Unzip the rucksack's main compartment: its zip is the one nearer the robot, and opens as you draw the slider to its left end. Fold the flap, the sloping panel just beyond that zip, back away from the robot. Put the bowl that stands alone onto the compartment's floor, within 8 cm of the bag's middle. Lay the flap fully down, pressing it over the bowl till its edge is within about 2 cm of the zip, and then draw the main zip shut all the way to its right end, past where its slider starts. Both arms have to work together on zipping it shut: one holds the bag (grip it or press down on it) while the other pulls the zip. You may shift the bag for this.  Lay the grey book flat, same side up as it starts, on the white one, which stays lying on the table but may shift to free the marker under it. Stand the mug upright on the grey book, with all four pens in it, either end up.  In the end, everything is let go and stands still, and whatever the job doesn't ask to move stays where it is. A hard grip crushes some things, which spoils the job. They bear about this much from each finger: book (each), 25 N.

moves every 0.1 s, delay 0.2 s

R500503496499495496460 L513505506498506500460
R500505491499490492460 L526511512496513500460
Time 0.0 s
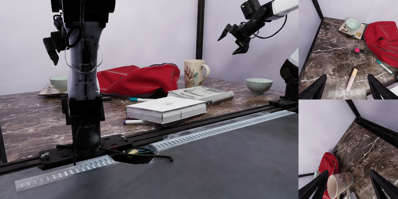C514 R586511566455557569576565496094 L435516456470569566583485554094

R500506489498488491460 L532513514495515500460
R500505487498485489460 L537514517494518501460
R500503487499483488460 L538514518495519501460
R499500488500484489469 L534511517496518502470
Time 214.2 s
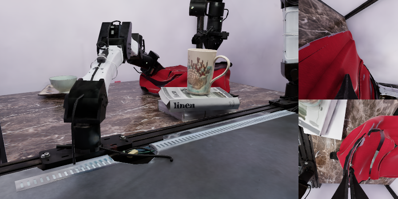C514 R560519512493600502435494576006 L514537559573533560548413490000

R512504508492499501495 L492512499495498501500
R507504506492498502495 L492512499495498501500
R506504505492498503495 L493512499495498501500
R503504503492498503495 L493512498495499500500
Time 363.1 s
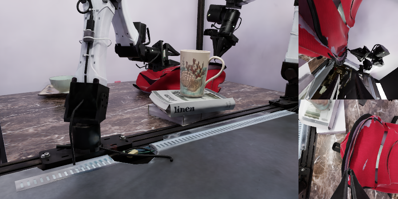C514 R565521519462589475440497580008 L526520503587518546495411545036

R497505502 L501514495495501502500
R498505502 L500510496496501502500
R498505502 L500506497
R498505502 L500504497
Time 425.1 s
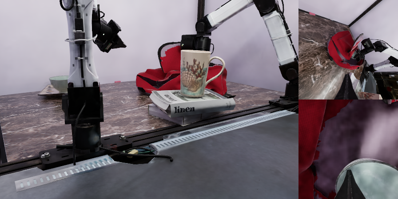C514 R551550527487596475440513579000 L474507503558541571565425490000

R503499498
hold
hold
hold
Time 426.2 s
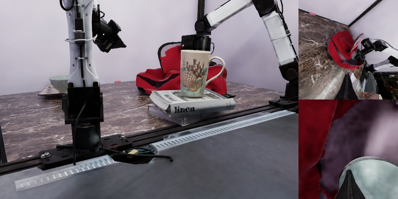C514 R552550525489595469439518577000 L474507503558541571565425490000

R503500490493498499500
R502501491493498499500
R502502492493498498500
R501503493493498498500
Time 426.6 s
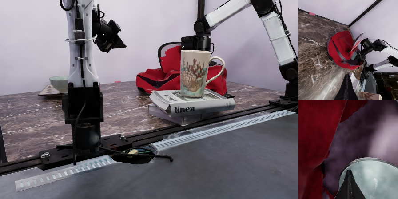C514 R553550523491593463438523575000 L474507503558541571565425490000

R502502494494498498500
R502501494496499499500
R502500495
R502500496
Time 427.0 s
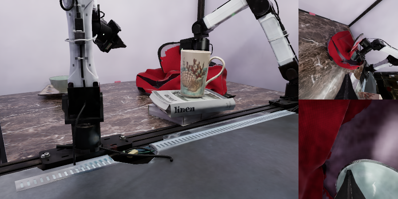C514 R552550522492591459437527573000 L474507503558541571565425490000

R503500496
R503500497
R503500497
R503500497
R502500498
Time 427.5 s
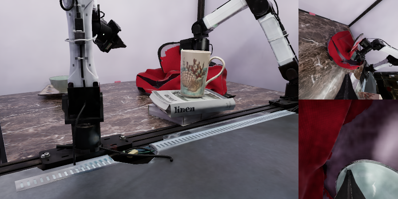C514 R552550522492591459437528573000 L474507503558541571565425490000

R502501498
R502501498
R502501499
hold
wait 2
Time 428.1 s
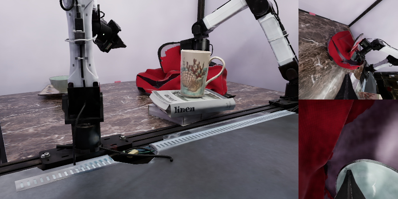C514 R553550521492590458437529573000 L474507503558541571565425490000

L506503513497501495500
L512506527494502490500
L517507539492502486500
L520509543492503485500
L523507541493504487500
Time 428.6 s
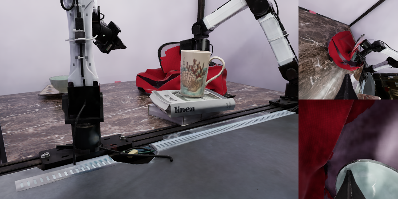C514 R553551521493590458437529573000 L474511510559542569561421495000

L522505540494504488500
L521504541495504490500
L522507540496503492500
L522508539496503493500
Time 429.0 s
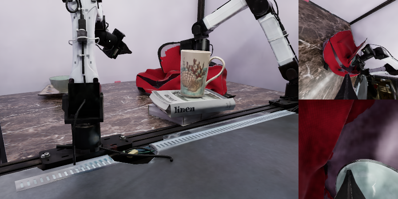C514 R553551521493590458437529573000 L480516525565540564552415500000

L518506526496502495500
L520507526498501496500
L522508527
L521506526
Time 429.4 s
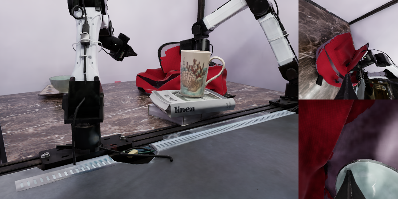C514 R553551521493590458437529573000 L484519534568539563549413501000

L525512528499499500500
L527515527
L521509522
L525513522
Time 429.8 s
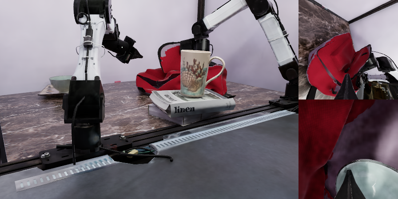C514 R553551521493590458437529573000 L490522542569538562548412500000

L527516521498498501500
L522512519
L527514520499499500500
L529514520499500500500
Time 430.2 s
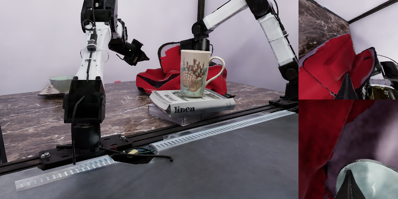C514 R553551521493590458437529573000 L498525549569538562548413499000

L523509519
L520511514502501500500
L516513509503501500500
L512515509503501500500
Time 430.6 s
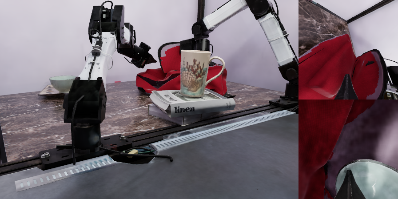C514 R553551521493590458437529573000 L506529554570537561548413498000

L510516508503501500500
L509511506503501500500
L508508504
L507504503503500500500
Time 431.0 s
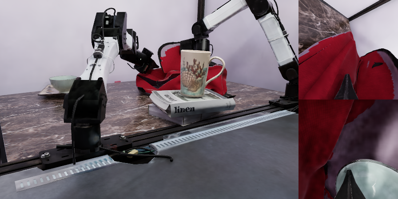C514 R553551521493590458437529573000 L507536555570538560548413498000

L506504502
L506506501
L506511500
L506515499499500500500
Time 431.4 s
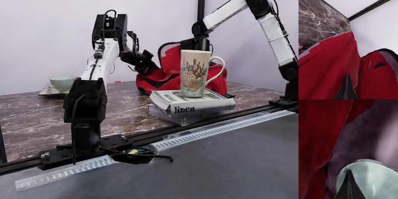C514 R553551521493590458437529573000 L508536556570536561548413496000

L506517499
L505519499
L505518498
L505517498
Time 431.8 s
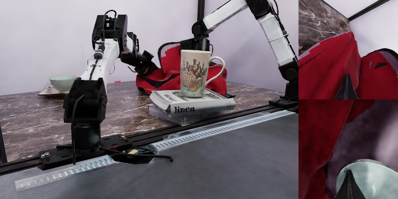C514 R553551521493590458437529573000 L508537556570535562548413495000

L505517498497500500500
L505516498496500500500
L505516498496500500500
L505515498497500500500
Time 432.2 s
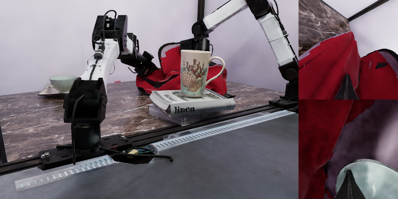C514 R553551521493590458437529573000 L508537556570535562548413495000

L505514498497500500500
L504510498
L503506498
L501502499
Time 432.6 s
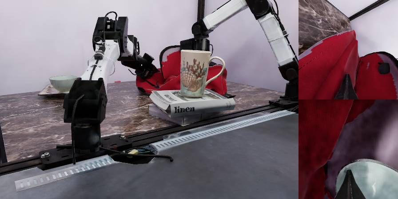C514 R553551521493590458437529573000 L509540556571536561548412496000

hold
L498500500
L498500500
L498500500
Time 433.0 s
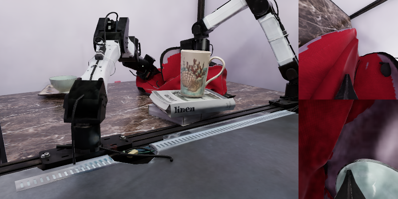C514 R553551521493590458437529573000 L509541556571536560548412497000

L498498501
L498498501
L498498500
L498498500
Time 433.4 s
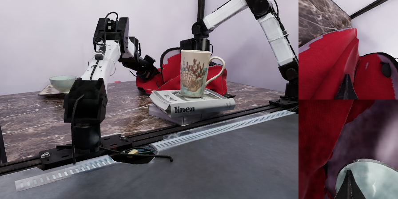C514 R553551521493591458437528573000 L509542555571537560548412497000

L498498500
R492499513506502502500 L499500501
R484499526512505504500 L499502501
R480498533514506506500 L499503501
R484490531520509508500 L499507501
R490481526525511510500 L499511500
R498469519528511510500 L499511500
R501462515528511509500 L499510500
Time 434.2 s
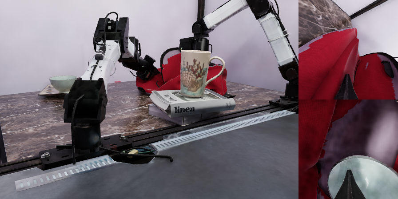C514 R552550527488595471440516578000 L509542555571536561548412497000

R494458512524508509500 L499510500
R492459511519507508500 L499510500
R492471510512505505500 L499510500
R490469510511505506540 L499510500
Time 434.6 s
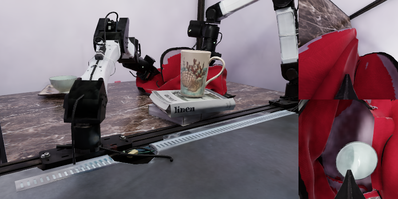C514 R555536529479598495444492583000 L510542556571535561548412496000

R487462510510504508540 L499510500
R484454510511503510540 L499510499
R484460508509503510522 L499510499
R485465507508503509517 L498510499
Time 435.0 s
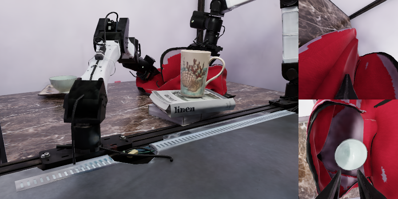C514 R554528531475597503447483583043 L510542556571535561547412495000

R486472506507503507507 L498510499
R485473507507503507500 L498509499497500501500
R484471507507503508500 L499509498497500501500
R485472506507502508500 L499509498497500501500
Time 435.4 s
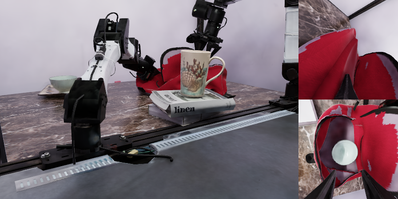C514 R553521532470595509448476582060 L510542556572534561547412494000

R486475506506502507500 L499509498497500501500
R487477505505502507500 L499509498497500501500
R487479505505502507500 L500509498497500501500
R487479505505502507500 L500508498
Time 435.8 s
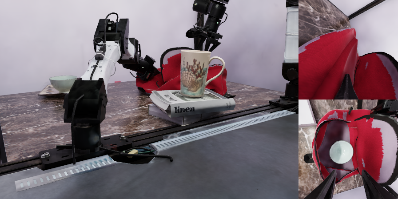C514 R552516533467594513449471581060 L510542556572534561547412494000

R486478505505502507500 L499507498
R486480505505502507500 L499507498
R486483504504502506500 L499508498
R488486503503502505500 L499507498
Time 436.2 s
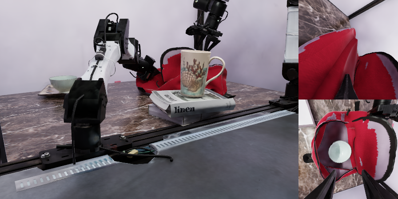C514 R551514533465593515450468581060 L510542556572534561547412494000

R487487503503502505500 L499507498
R487487504503502505500 L499507498
R487488504503502505500 L499507498
R489490503502502505500 L499507498
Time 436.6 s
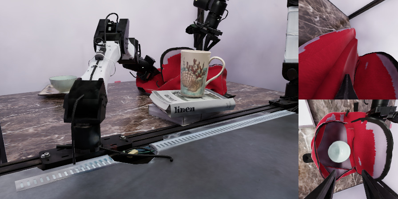C514 R551512533464592516451467580060 L510542556572534561547412494000

R492495503501502503500 L499507498
R494499503 L499507498
R495499503 L499507498
R495500502 L499507498
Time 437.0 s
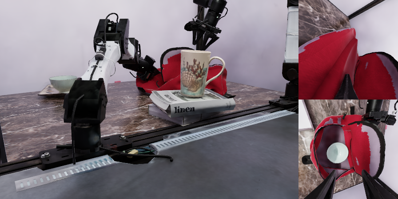C514 R549510534462591517453465581060 L510542556572534561547412493000

R497502502 L499507498
R498502501 L499507498
R499503501 L499507498
R499503500 L500507498
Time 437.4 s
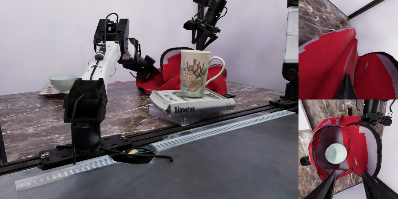C514 R548509534461590518454463581060 L510542556572534561547412493000

R500503500 L500507498
L499507498
L499507499
L499507499
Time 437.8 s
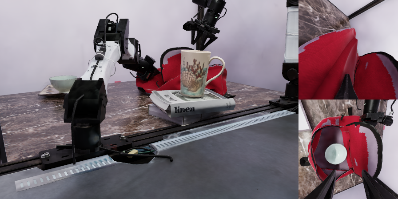C514 R548510534461590518454464581060 L510542556572534561547412493000

R494492510505498495526 L499510499
R487483520510497490526 L499513499
R487483521510497489517 L499514499
R486493520507496492500 L499514499
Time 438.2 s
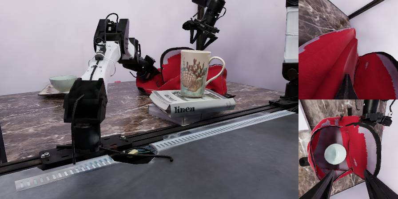C514 R544507537461590521454461580084 L510542556572534561547412494000

R489503519504497496500 L499514499
R481503522503496501500 L499514499
R482502522502497503500 L499514499
R477503527503498505500 L499514499
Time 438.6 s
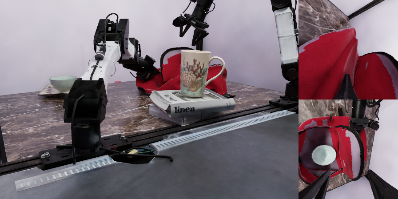C514 R537505543463589526450458576086 L510542556572534561547412494000

R475505531503500506500 L499514499
R469508535503500507500 L499514498
R474508530502500506500 L499514499
R478515528501500505500 L499514498
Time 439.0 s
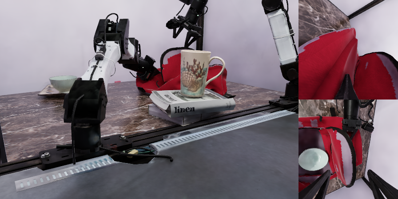C514 R527508551459587529452453574086 L510542556572534560547412494000

R482521526501501504500 L499513499
R485518522501500504500 L499514499
R498523509498501500500 L499514498
R512526495495501497500 L499514498
